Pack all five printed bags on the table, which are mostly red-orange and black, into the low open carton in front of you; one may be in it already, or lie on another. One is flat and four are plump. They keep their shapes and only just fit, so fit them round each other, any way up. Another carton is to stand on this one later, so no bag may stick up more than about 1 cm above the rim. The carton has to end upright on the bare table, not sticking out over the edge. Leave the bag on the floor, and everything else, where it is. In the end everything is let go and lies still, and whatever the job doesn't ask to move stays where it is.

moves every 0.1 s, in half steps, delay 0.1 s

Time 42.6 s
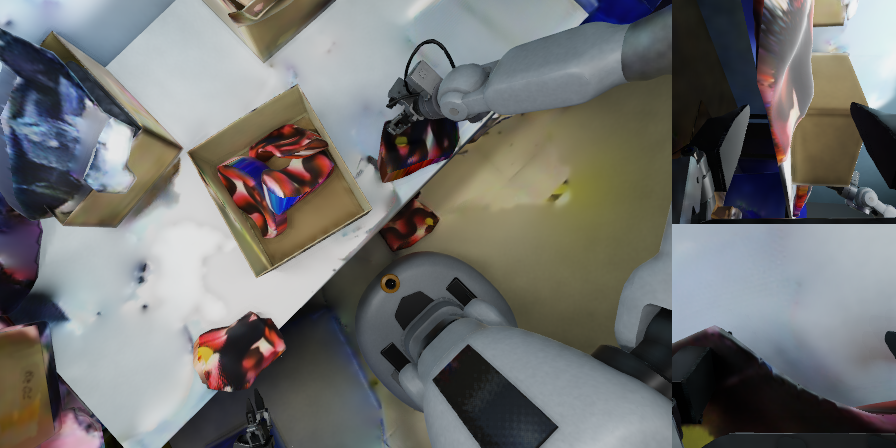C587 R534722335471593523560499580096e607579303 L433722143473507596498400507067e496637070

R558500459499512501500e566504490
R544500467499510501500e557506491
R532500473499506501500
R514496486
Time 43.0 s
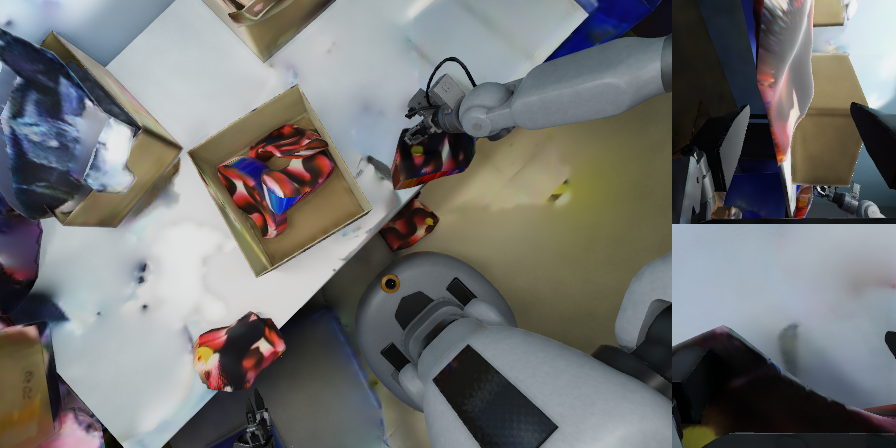C587 R545722328472593525566499575096e618579302 L433722143473507596498400507067e496637070

R506494494
R496484504
R490476510
R486456514
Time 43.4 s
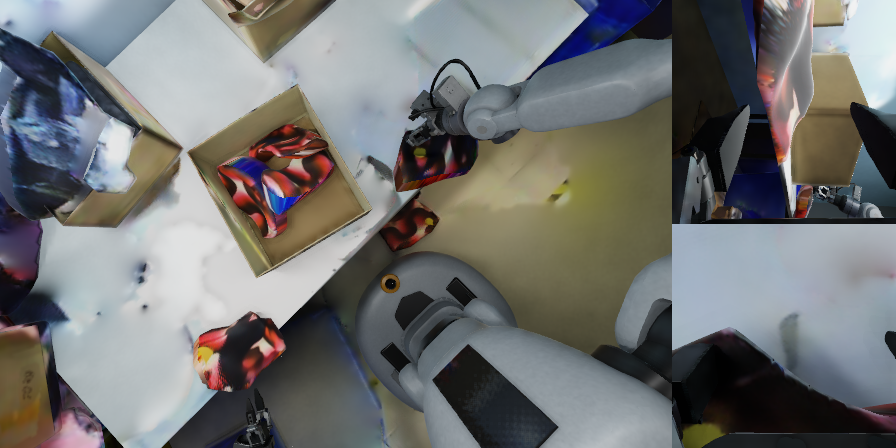C587 R546720327472593525566500575096e621578301 L433722143473507596498400507067e496637070

R483440514
R489426509506498503500
R499424499510492501500
R511434483516484501500
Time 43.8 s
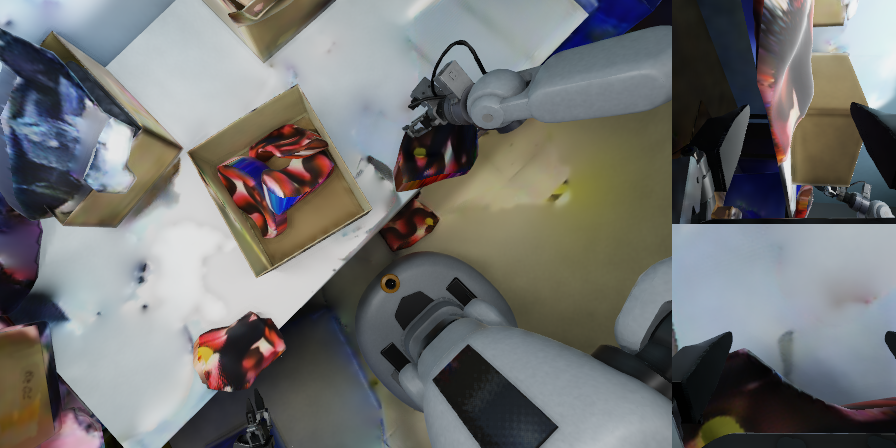C587 R544709330472592527565498576096e626574298 L433722143473507596498400507067e496637070

R515440476520480503500e585502466
R528458463521476501500e596518460
R530464459523472503500
R535474453524472501500
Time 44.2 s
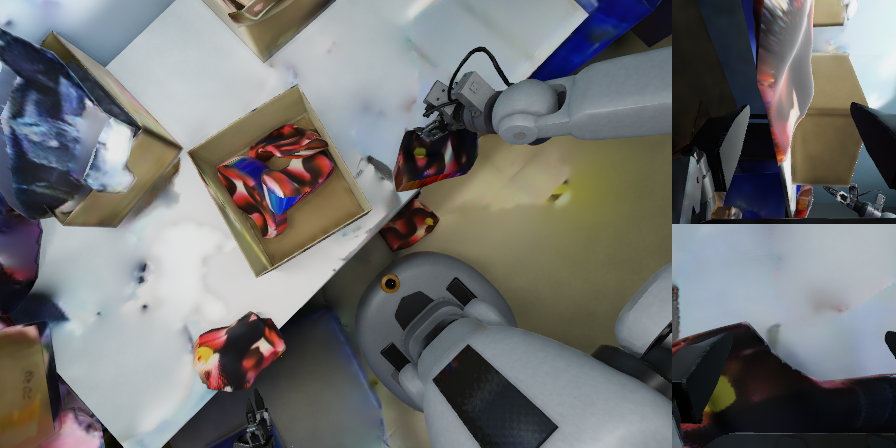C587 R548698327466587537552485584096e641573291 L433722143473507596498400507067e496637070

R538480453525472500500
R539488452525472500500
R544492453527474498500
R549502453527474496495
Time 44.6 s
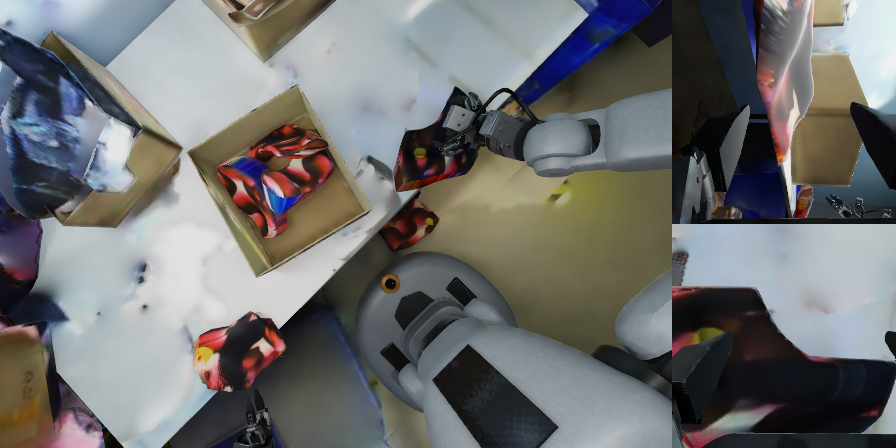C587 R555693320458578546535467588096e650570284 L433722143473507596498400507067e496637070

R551508452525472494495
R554516455525474494493
R556522455525476494495
R555530453525476494493
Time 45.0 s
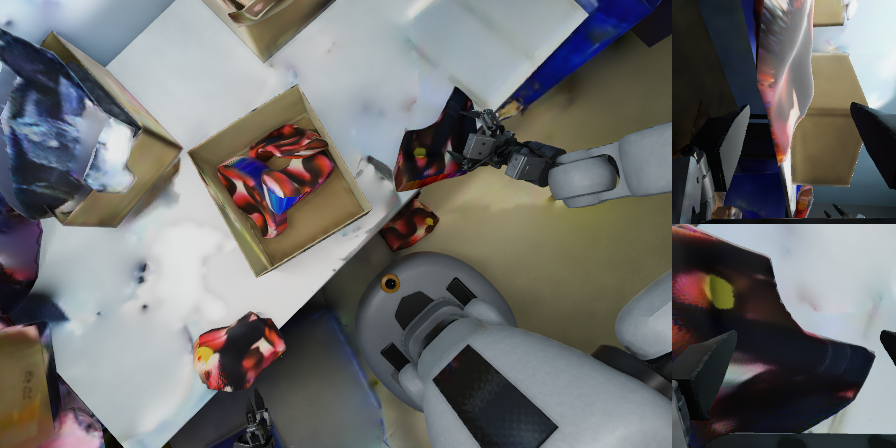C587 R564693313450568553517447583091e646564284 L433722143473507596498400507067e496637070

R552534456528476494495
R554538460528478494493
R556542463528478494495
R552544467528478497494
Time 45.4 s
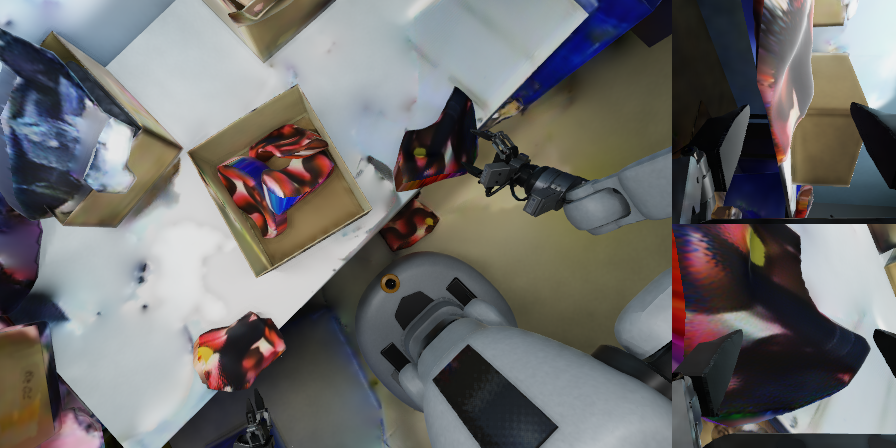C587 R573698305441557557501430571084e648574287 L433722143473507596498400507067e496637070

R549546470530478498500
R547548476533480498495
R545548477533480498500
R538546481533480501500
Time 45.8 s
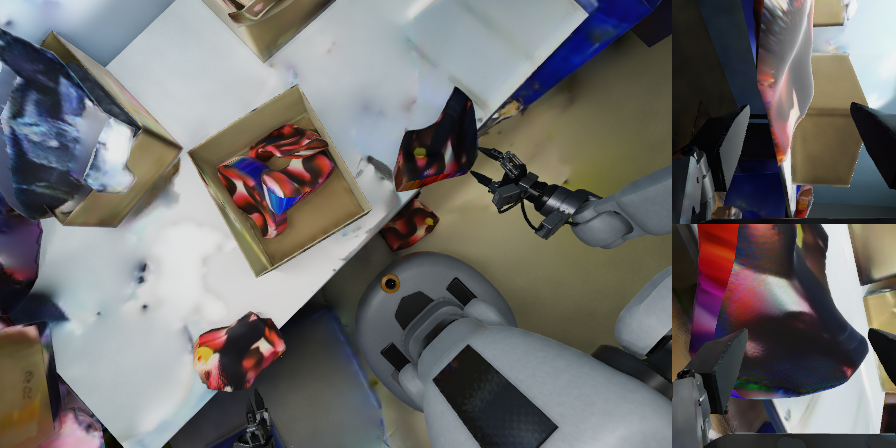C587 R581706298431544558490415552078e658590283 L433722143473507596498400507067e496637070

R532544487531480503500
R523530497518488501500
R516526501520488503500
R506522494524484507500
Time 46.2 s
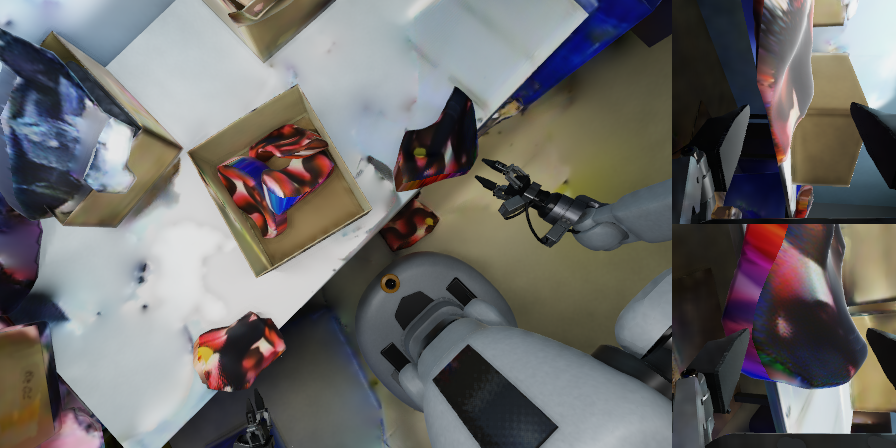C587 R586713295423532556486407535077e666603274 L433722143473507596498400507067e496637070

R511526500520490506500
R507520504517490506500
R500516503518488507500
R501516504517490506500
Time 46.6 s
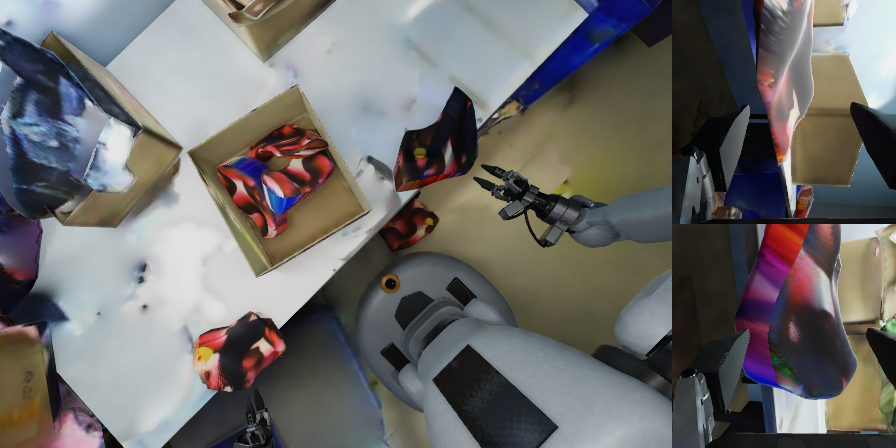C587 R587717294417521551488403520077e670613267 L433722143473507596498400507067e496637070

R501512504513492504500
R500512503511492506500
R497512500513490507500
R499512501511492506500
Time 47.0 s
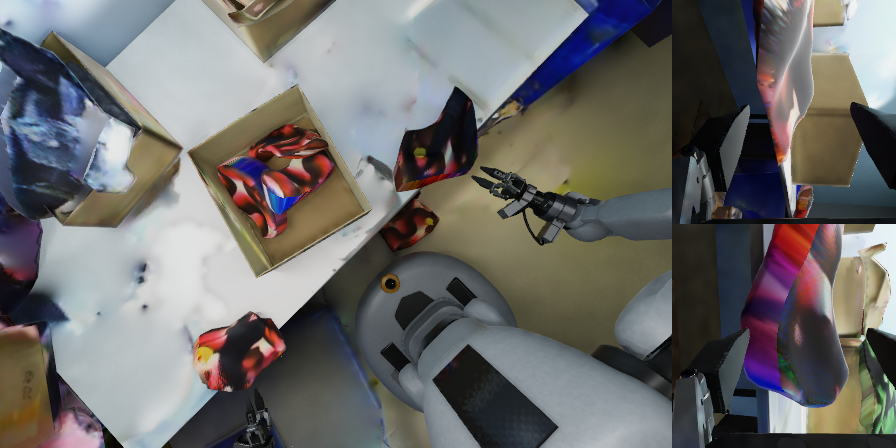C587 R587719294413513547491401510077e671620263 L433722143473507596498400507067e496637070

R500510503508494503500
R499508501508494503500e506524475
R497504500e506518477
R501504504
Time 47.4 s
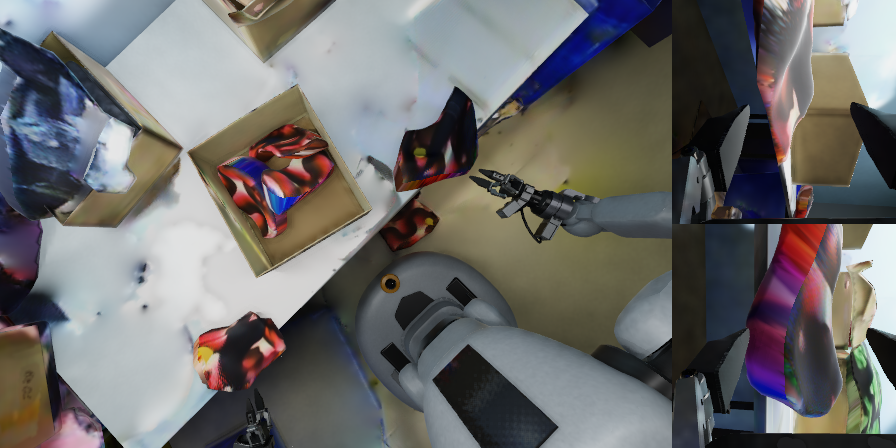C587 R586721294410508543493400503077e671625259 L433722143473507596498400507067e496637070

hold
hold
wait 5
R493500504
R487500510
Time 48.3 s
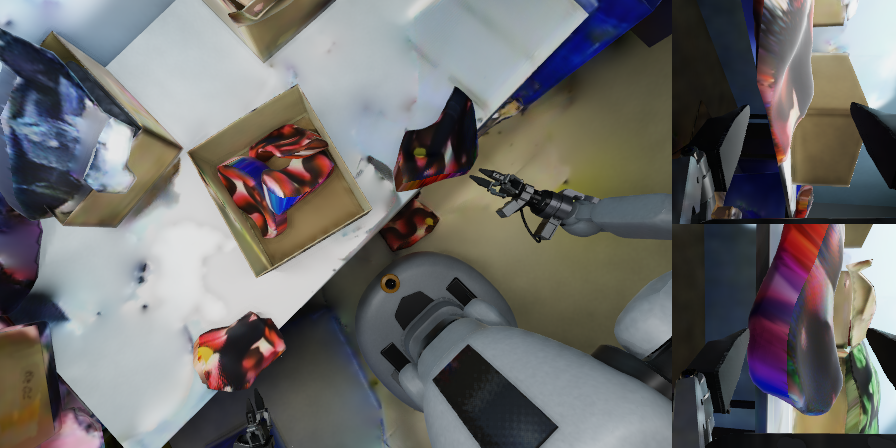C587 R587721294410508544493400503077e671626258 L433722143473507596498400507067e496637070

R476500518500502500500
R466502523
R458500526
R456500527e497520489
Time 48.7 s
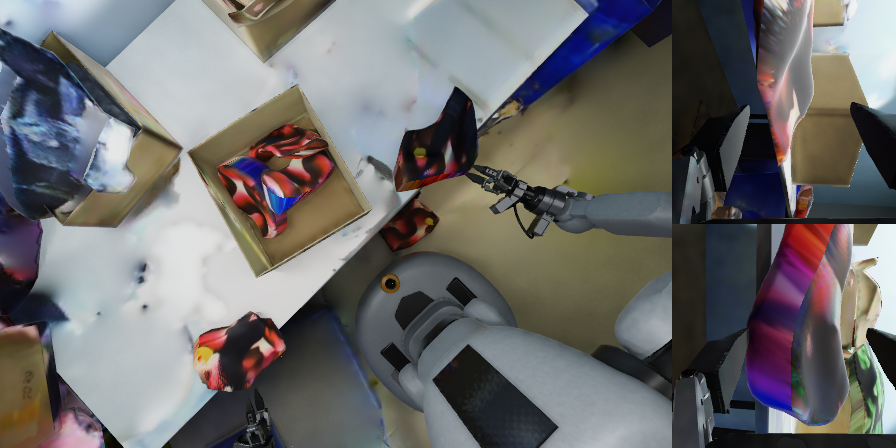C587 R582722298411508544492400504077e671628258 L433722143473507596498400507067e496637070

R459498521e497518489
R469498520
R477498511
R483498509
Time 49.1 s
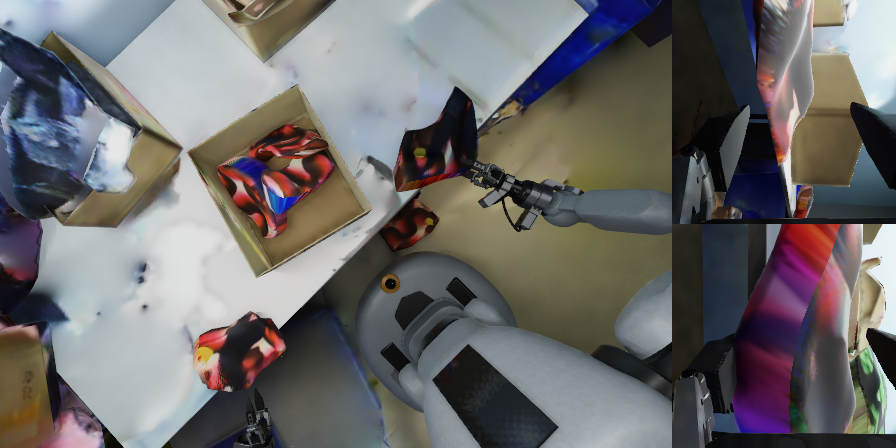C587 R575723302411508544493400503077e670631257 L433722143473507596498400507067e496637070

R492500503499502501460
R496498501499502501460
R499498501500500500460
R500498500500500500460
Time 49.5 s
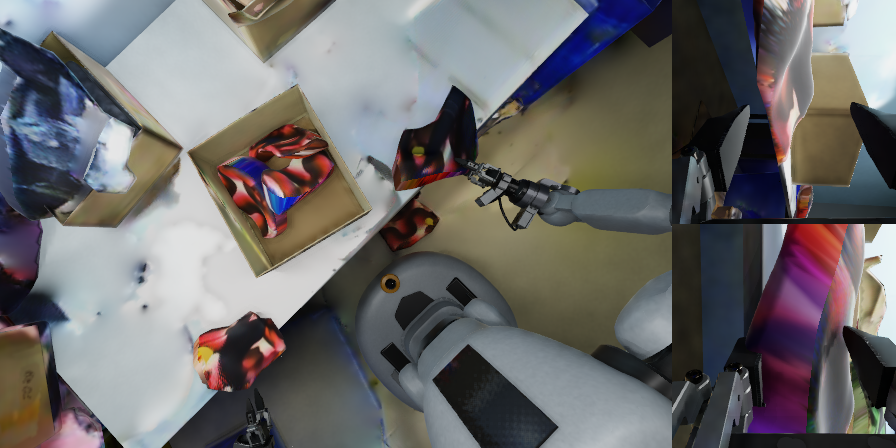C587 R573723302411508545493400504044e670631257 L433722143473507596498400507067e496637070

R500498500501500501462
R500498500501500501471
R499498501500500500471
R499498501500500500471
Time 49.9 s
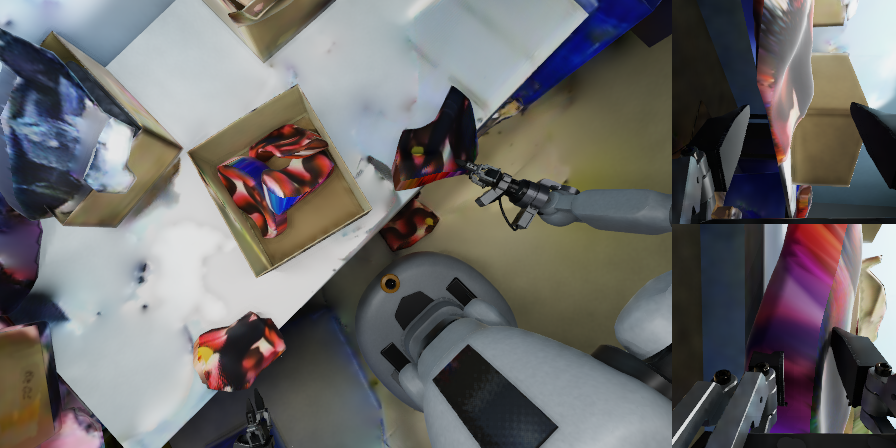C587 R573723302411508545493400504030e670631257 L433722143473507596498400507067e496637070

R499492501
R501486501
R500470500
R499458501
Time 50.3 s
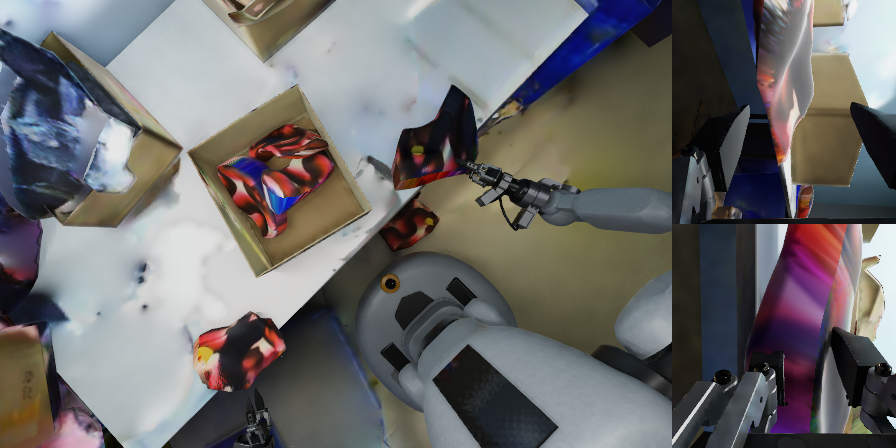C587 R573721303411508545493400504029e670629258 L433722143473507596498400507067e496637070

R486440503493500499490
R479428504487502499490
R459416504479502496490
R446414503470502493490
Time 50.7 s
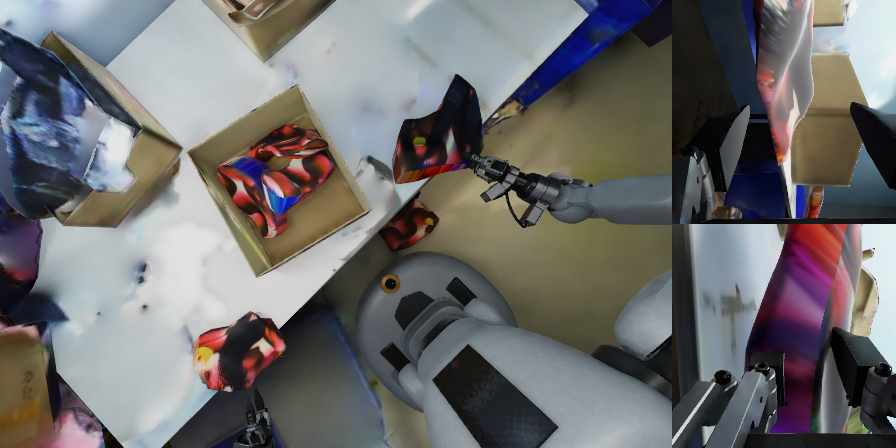C587 R571709305412513546491401510029e669614267 L433722143473507596498400507067e496637070

R431404499467500493490
R424404492465498493490
R419408482465496490490
R421410475465494487490e364334551
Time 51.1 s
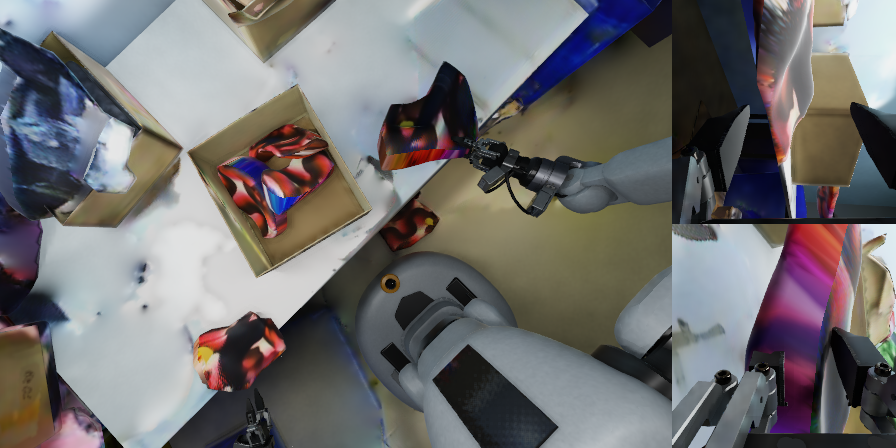C587 R559691308415528544486407533029e654585284 L433722143473507596498400507067e496637070

R421410469467494487490e376336515
R419412468469492486490
R416416462472492486490
R414414462474490486490
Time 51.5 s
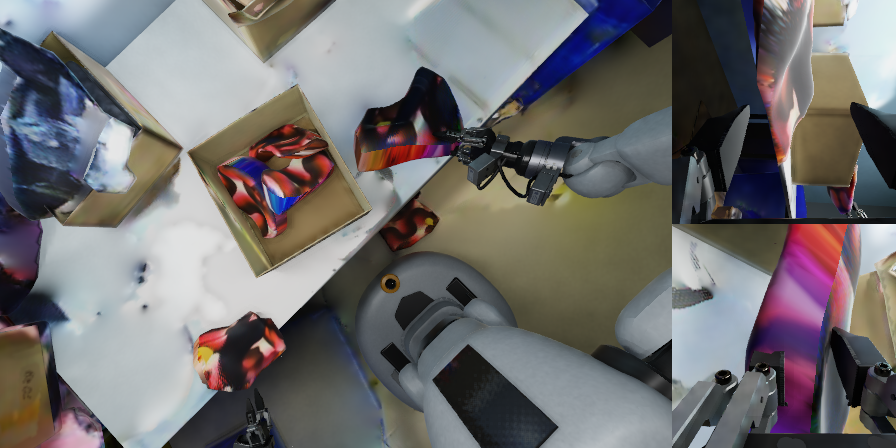C587 R545675303418546533476419554029e630553287 L433722143473507596498400507067e496637070

R416422456476488485490
R421428461482488485490
R426440461483488486490e469430429
R431446462483488486490e479448439
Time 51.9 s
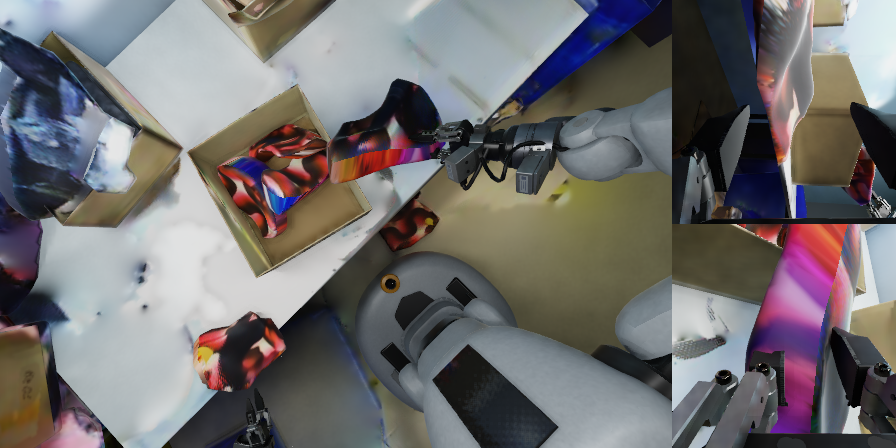C587 R530661296423561519463434565029e617531273 L433722143473507596498400507067e496637070

R436452468486490486490
R436456471489490486490
R439462468486488483490
R438462469487488482490
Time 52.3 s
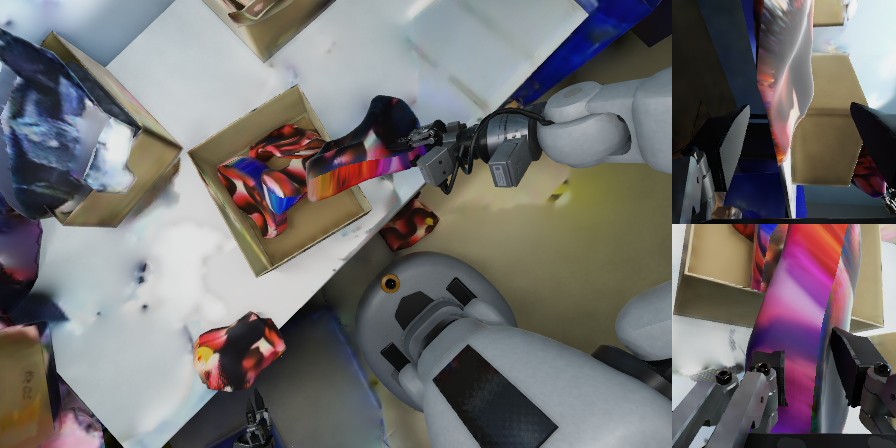C587 R518654288430571506452447570029e611522263 L433722143473507596498400507067e496637070

R435464472487490482490
R435470472487490479490e465494496
R435474472486490477490e459504510
R431474471486490477490
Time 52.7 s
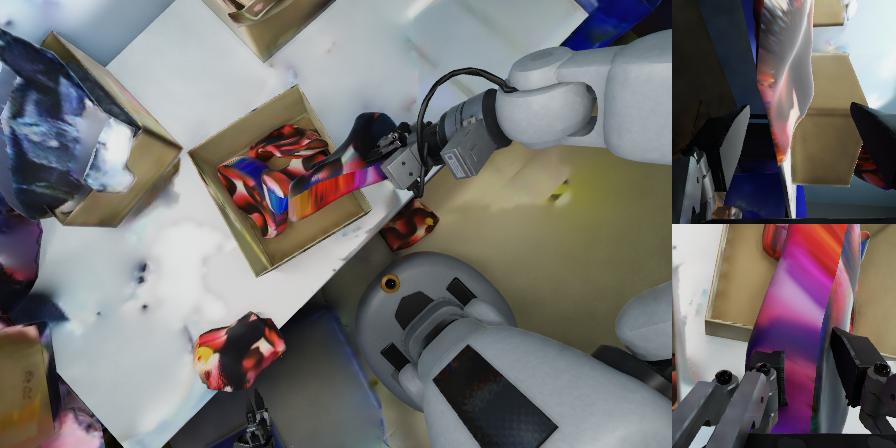C587 R507648281442581493440464572029e602519259 L433722143473507596498400507067e496637070

R431478471484490476490
R431482471484490473490e431522530
R429486475483490472490e428534541
R426484472482492473490
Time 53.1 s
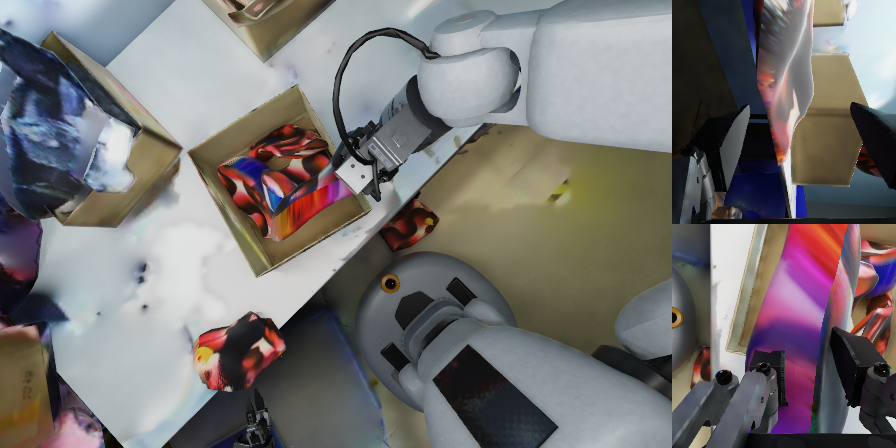C587 R496645274461590479431486571029e590522262 L433722143473507596498400507067e496637070

R450490487490496484490
R456494490493496484490e456534533
R463498486490496479490e451546541
R453496482487496484490
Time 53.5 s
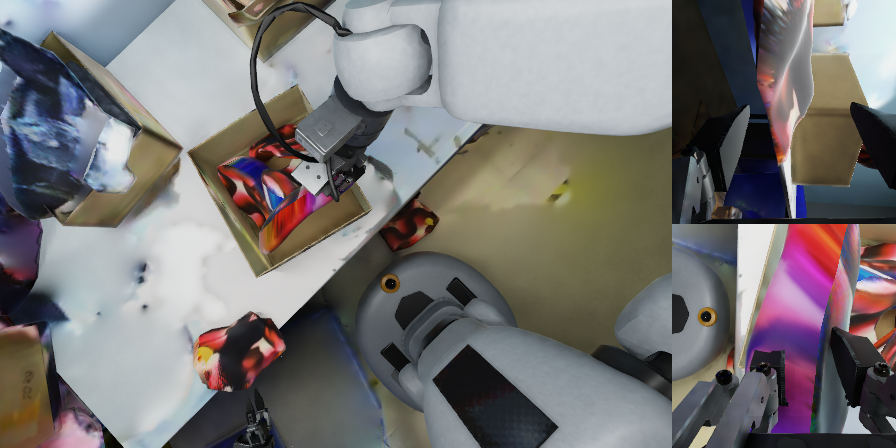C587 R487644271477592470427504569029e577528267 L433722143473507596498400507067e496637070

R462496490491498486490
R470498493493498487490
R473498493494498489490e473542533
R479498496494498492490e486542540
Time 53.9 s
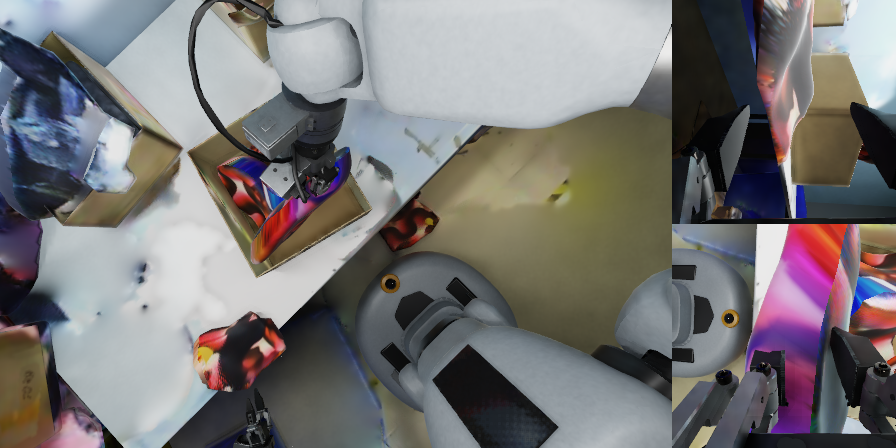C587 R481644268487593464427516566029e567534270 L433722143473507596498400507067e496637070

R482496490493500496490
R486496494496500496490
R489498494497498494490e489526517
R489500494497498494490e489532523
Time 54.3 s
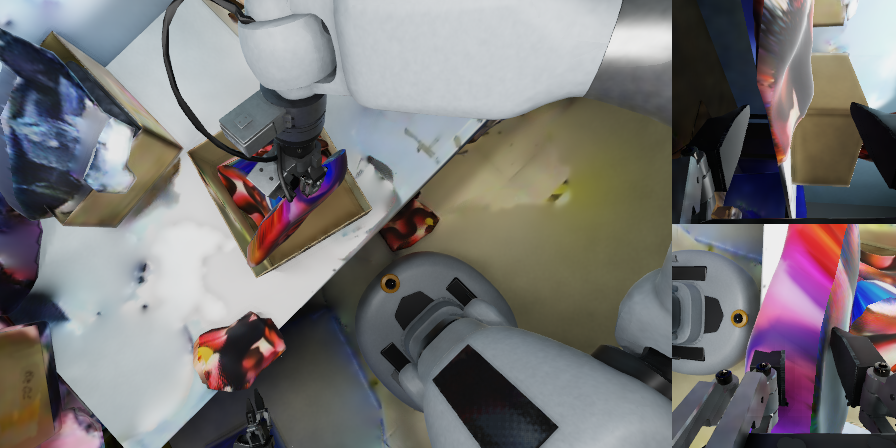C587 R478644267492592462427521565029e564540274 L433722143473507596498400507067e496637070

R487498493494500497490
R490498496
R493500499499500496490
R496500496
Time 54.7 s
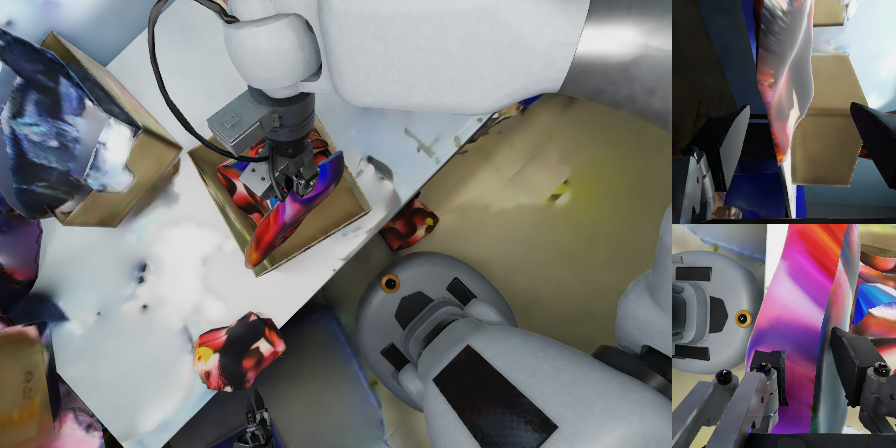C587 R476644266494591460427524565029e562544277 L433722143473507596498400507067e496637070

R499500499e500512511
Re507510513
R500498497
hold
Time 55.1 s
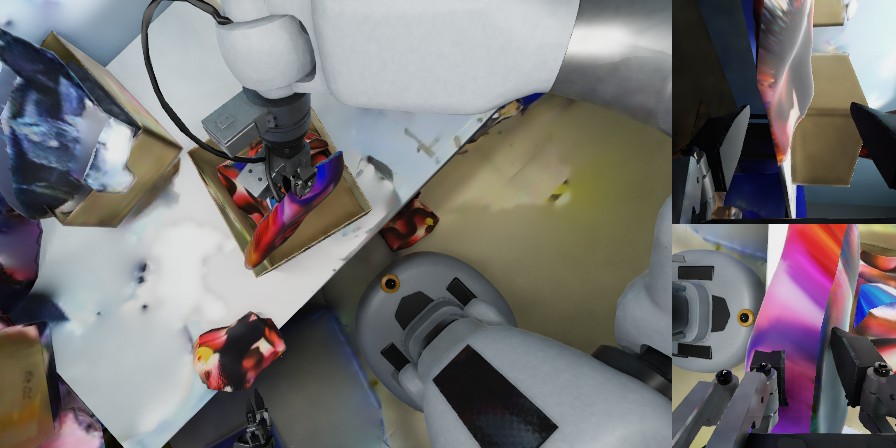C587 R476644266495591460428525564029e562545278 L433722143473507596498400507067e496637070

hold
hold
hold
hold
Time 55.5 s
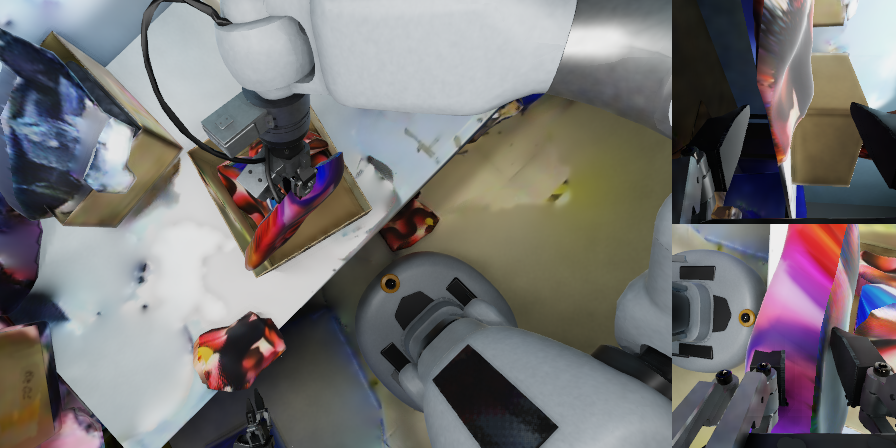C587 R476644266496591459428525564029e561545278 L433722143473507596498400507067e496637070

hold
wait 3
R500508500 L499502507
R500514500 L496502513
R500532500 L492502531
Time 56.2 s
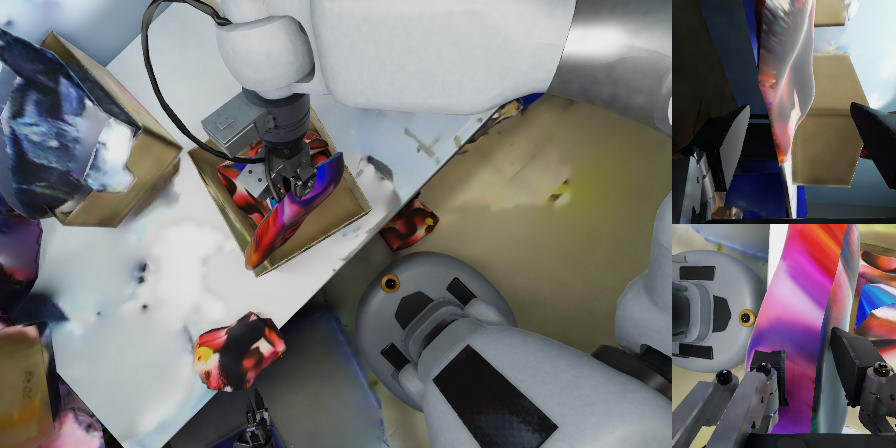C587 R476644266496591459428525564029e561546279 L433723143473508596498400507067e496638070

R500544500e499530524 L489504542
R501560499e499542530 L487502552
R499566496496500501490 L486502554
R499568496 L489500548
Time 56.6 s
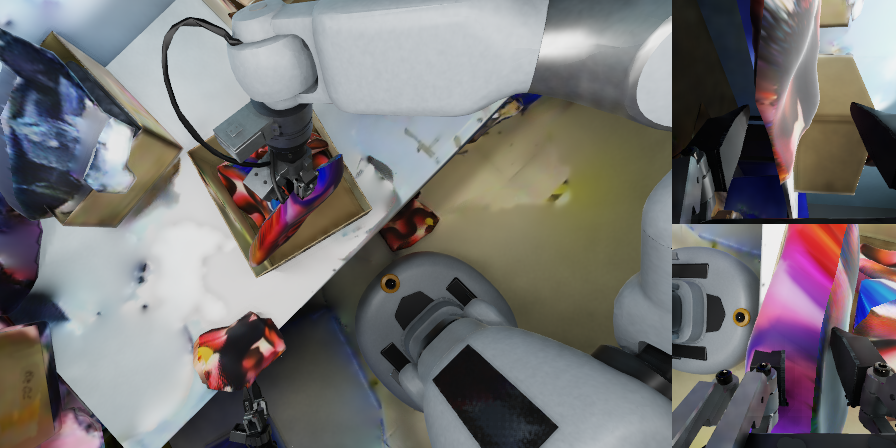C587 R476654267495591460428525565028e561552282 L430724151473508596498400508067e496640071

R500568500 L490500541
R500568500 L493500527e486500506
R500570500 L496500518e484496504
R499570499500498500490e492556523 L501500510500502500460
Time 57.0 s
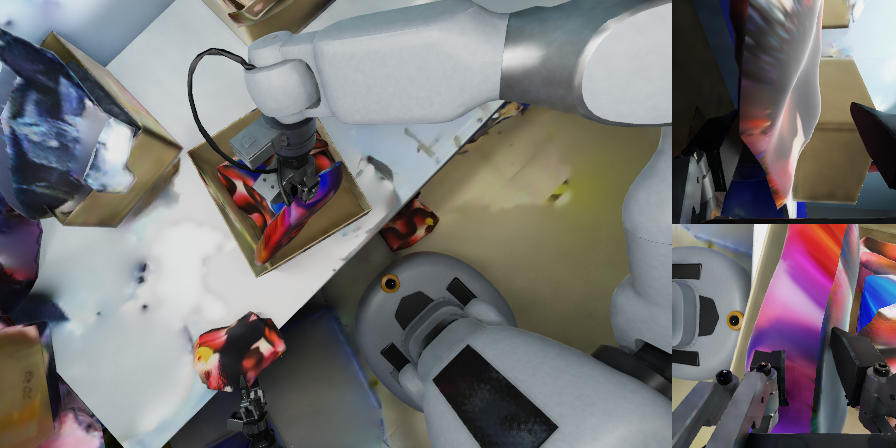C587 R475667267495591458428525564028e559559286 L428724158473507596498400507067e494641073

R499570499e493560524 L501500504500500500460
R496566496 L500500503500500500460
R496564499499498501490 L501498501500500500462
R497556500 L501498501500500500472
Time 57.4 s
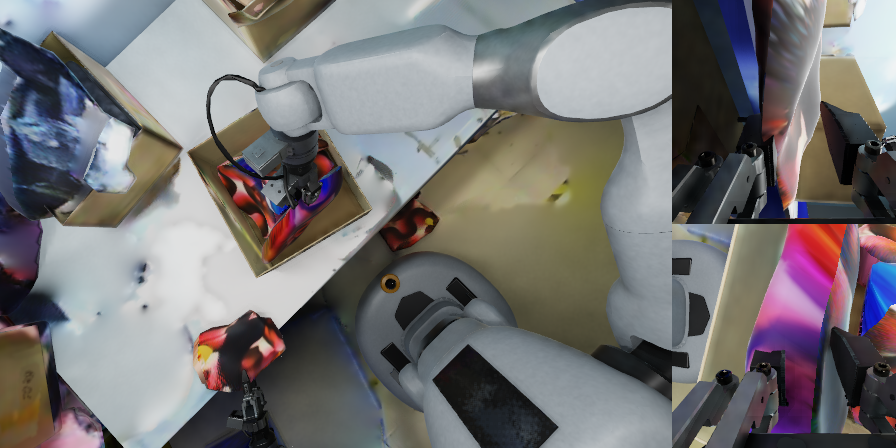C587 R475681267495591458427525564028e557569289 L428724159473508596498400508027e493641073

R500552500e494546511 L500498500500500500477
R500544500e499544513 L499498501500500500478e487492501
R496536496 L499498501500500500479e484490501
R496528499 L500500503500500500479
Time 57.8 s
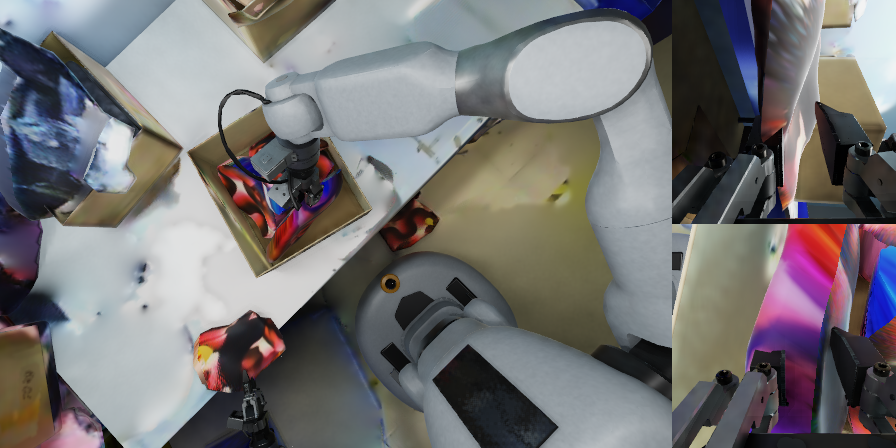C587 R475690267496591458427526563028e556577291 L428724158473508596498400508022e492640073

R497526500 L500498503
R497518497 L500492500
R499514499e503522506 L499486499
R497506500500500500517e506520508 L501474499
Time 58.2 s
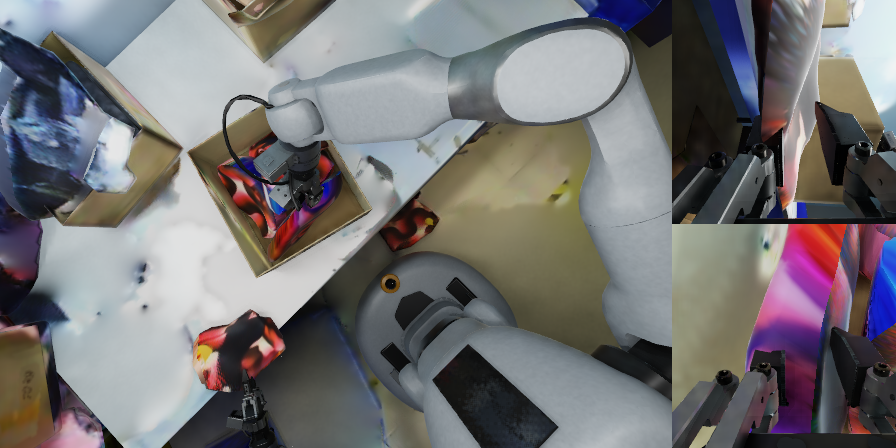C587 R475695267495591458427525563028e555580291 L428723159473508596498400507022e491638072

R497502497497500500517 L501462501
R500500497499500501515 L506446514501500499490
R500502500500500500505 L509436525504500496490
L510454521
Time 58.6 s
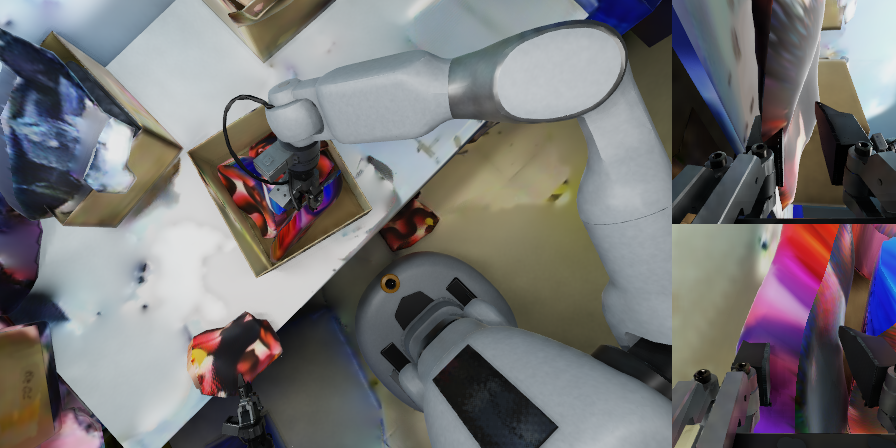C587 R475695267495590457427526563043e556582292 L428714160472507596498400507022e490630069

L511458528506498497490
L511454534506496494490
L514444542506498494490
R501498499e509508506 L513446547506498494490
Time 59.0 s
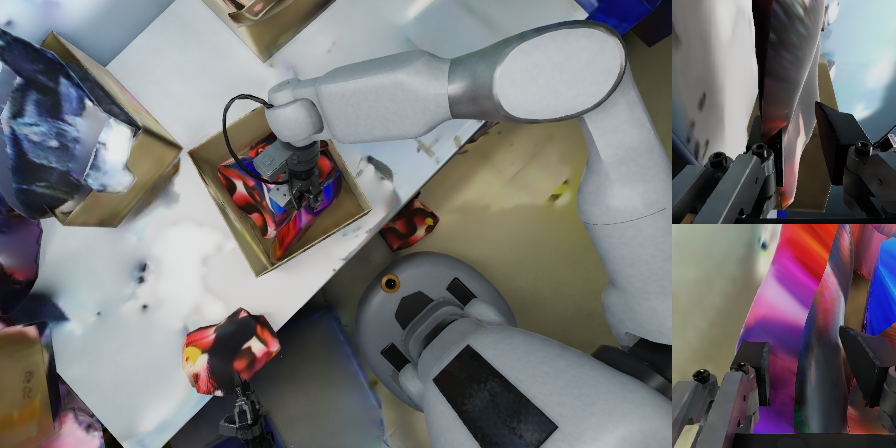C587 R475695267495590458427526563044e556583292 L429704166471504595495400503022e488623067

R501494501e510506507 L516448549507498493490
R499488501 L516444552508498494490
R499492504 L513464535506498497490
R499482510 L513466535504498496490
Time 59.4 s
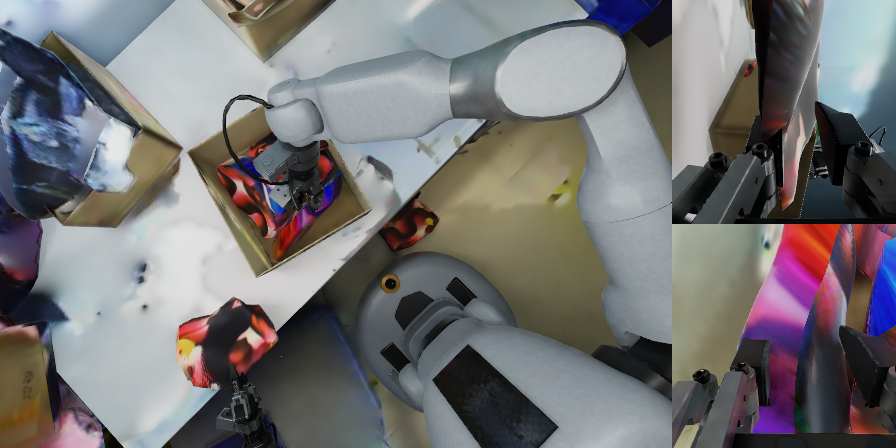C587 R475695267496590457427526563044e557583293 L431693175469501595493400498022e486616067

R500474514 L511462542504496493490
R497468517 L516448555507498493490
R497478511 L514466537504500496490
R501458518 L513458549504498496490e510498496
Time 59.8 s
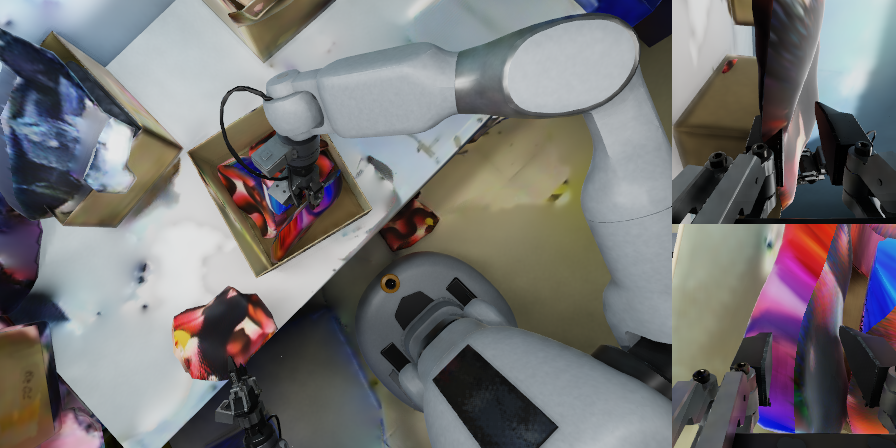C587 R475691268496590457427526563044e558581293 L432685183467498594490401495022e486614066

R509434525500502503500 L513442569504496493490e514502494
R520414537499508504500 L522420592507496493490
R534412534496512504500 L523424593506498494490
R554418534493518507506 L526432593503500494490
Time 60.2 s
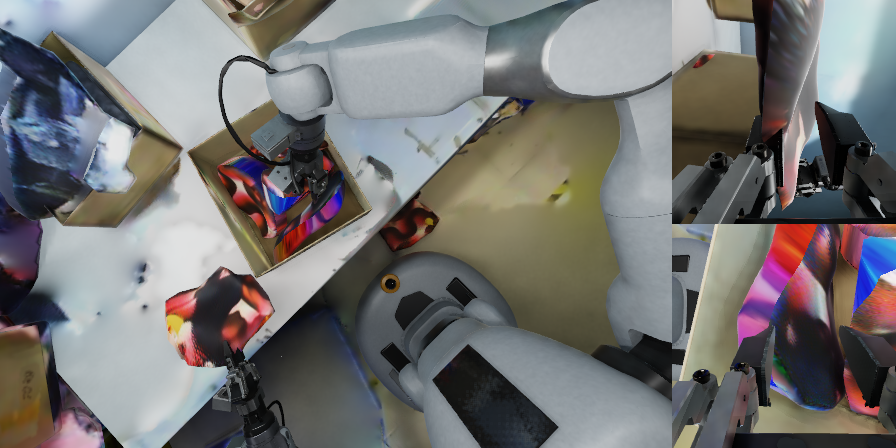C587 R479678273493590457429526565044e565575295 L434674196464498593486401493022e488614065

R567422535492520509506 L522436592501500496490e494530509
R567440532493518507516 L522448578e500540508
R561454527497514506513 L517458565501498496490
R547470518497510503509e561470498 L511474548
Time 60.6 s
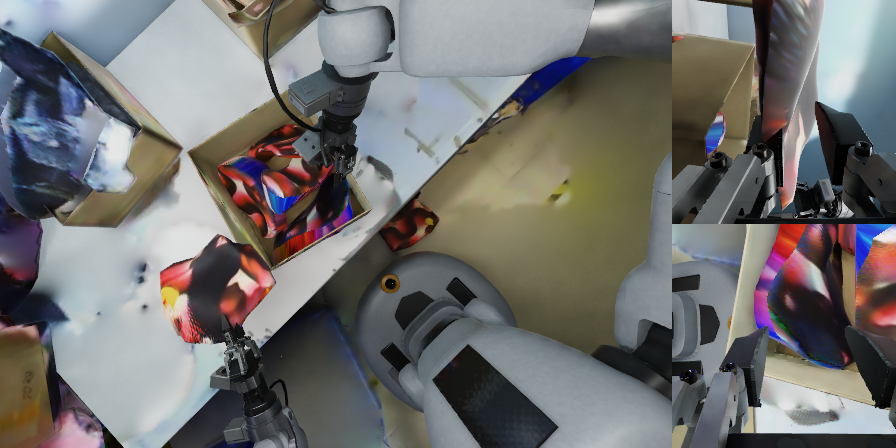C587 R491665280483587454436526572055e585568299 L437663212463498593485401492022e486619067

R548474522500508503520e555470493 L519476552e492534514
R557478531503508503518 L516478558496500496490e494548517
R564484538504506504527 L516472566494502497490
R562492534506504503518 L519468569496502499490
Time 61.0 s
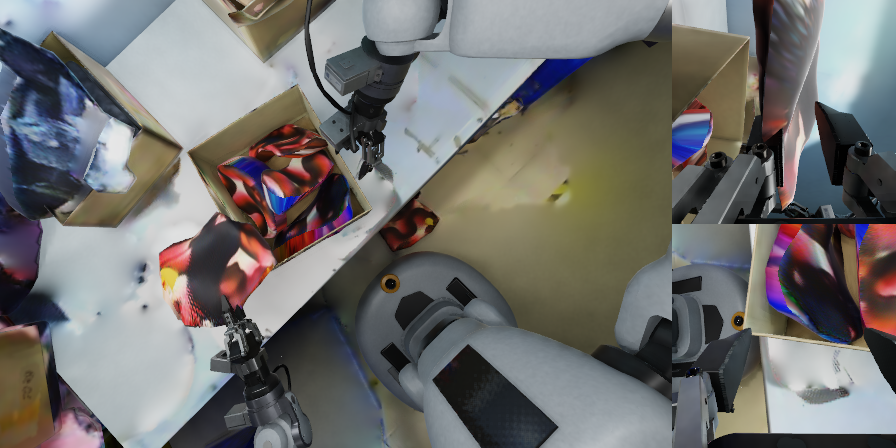C587 R501660286479587456440524576077e598563299 L439658223462501593483402494022e484626071

R564496532507504501517e562484488 L519478569494502497490e485564535
R565496531507504501509e561484487 L521480569493502496490e496578541
R565496534507504501506 L519480569493502496490
R565496531506506503500 L520480571492504497490
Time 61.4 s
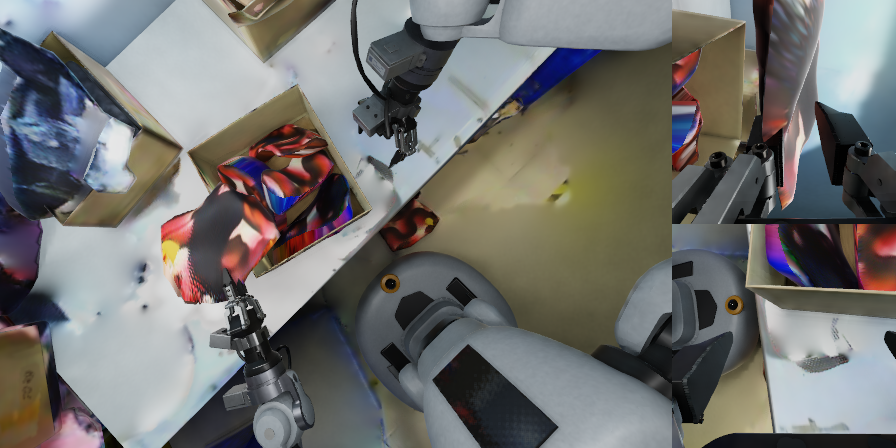C587 R514660292477589460442520579096e611561297 L441654237463507593482402500022e480638078

R564494529504506504500 L521486569490504499490
R562494528503506503500 L521490569489504497490e479568572
R552494524503506503500 L523496571487504496490e479566581
R547494521503506503500 L520496571489502494490
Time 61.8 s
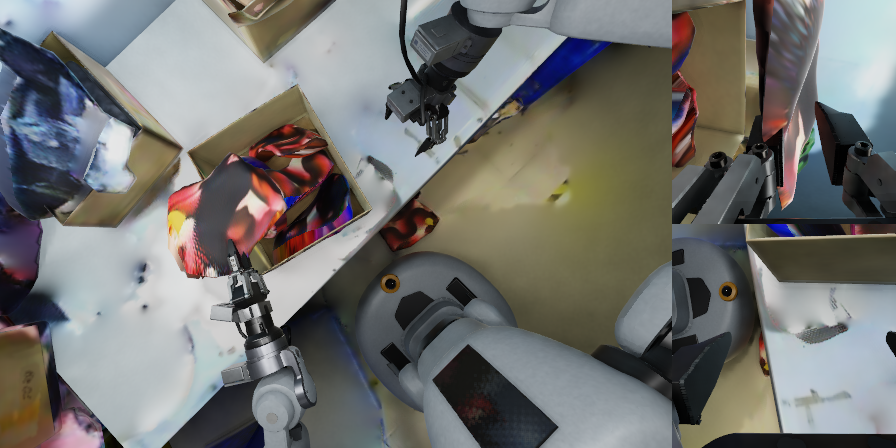C587 R527659299474590464445517582097e625563294 L445652251465515593480402508022e475650092

R534494514e534496486 L519502569486504494490
R524496510501504501500e521492487 L521506569484504496490
R513496507 L520510568483504494490
R507498504 L523514568483504492490
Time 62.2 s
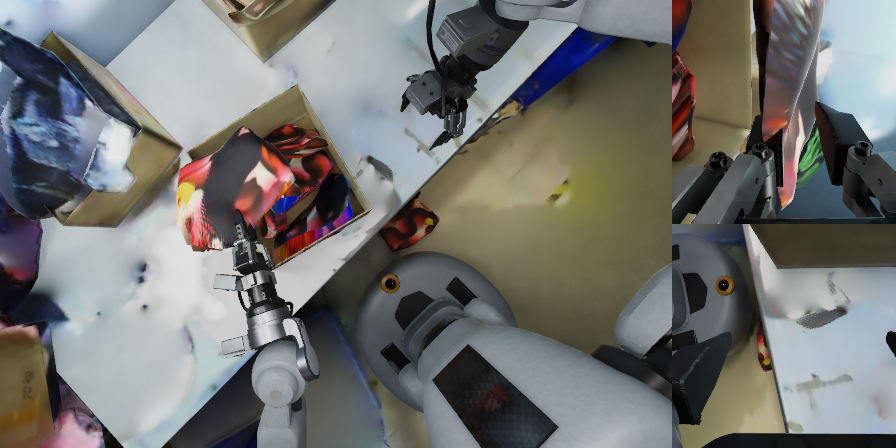C587 R533658301472590466447515584097e631563292 L449651264468525591477404519022e468658110

R503498503 L519516566482504493490e483526602
L521520566482504493490e489524605
L514516540489504494490
L511516534490502496490
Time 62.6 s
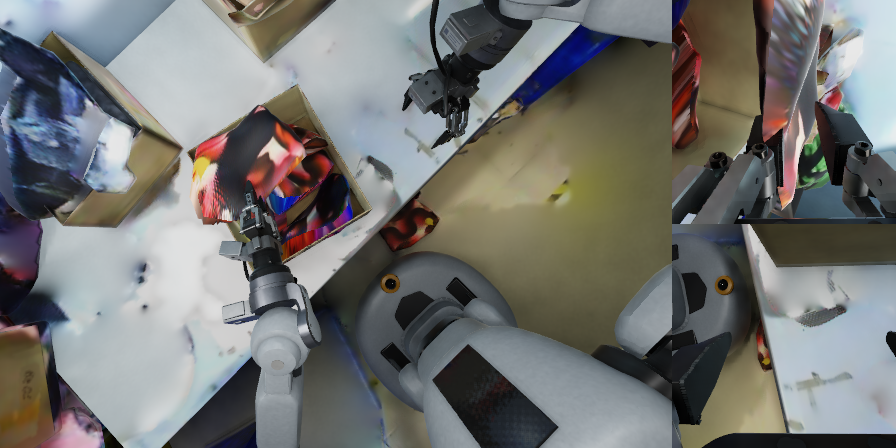C587 R534658302472590467448515584097e632563292 L453653277472537589473408530022e465663130

Re496486496 L516522535486502494490
Re493486496 L519516538487504496490e502510564
L510516530490502496490e509512554
L509518525491502494490
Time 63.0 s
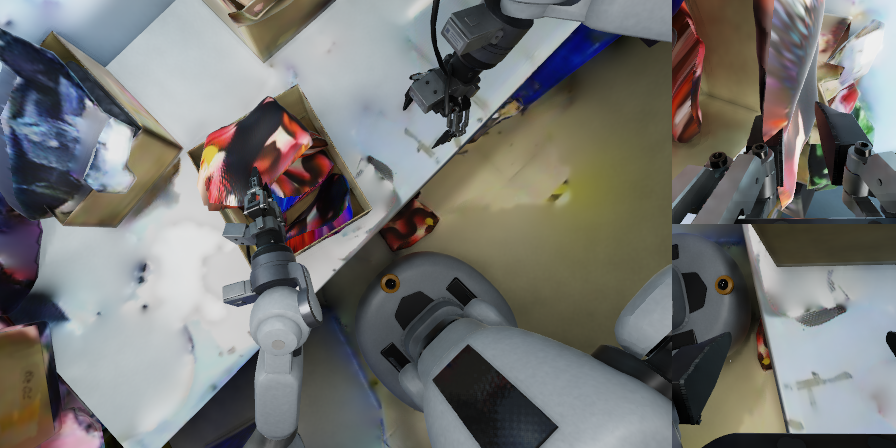C587 R534658302472590467448515584097e632561291 L456655284475544586471412537022e463664140

L507514521492502497490
L507512516492502497490
L507512510494500497490e510508524
L504512510e516512521
